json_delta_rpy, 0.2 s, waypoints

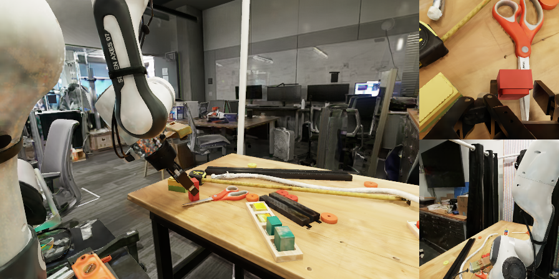R 421 207 42, 57 -18 -80, -29 -96 1, 41. Camera 61 -304 315, 63 75 -20, 76 -65 -3

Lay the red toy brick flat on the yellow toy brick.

{"arm": {"position": {"x": 1.2, "y": 4.3, "z": -10.3}, "rotation": {"roll": 1.0, "pitch": 1.1, "yaw": -0.1}, "grip": 0.02}}
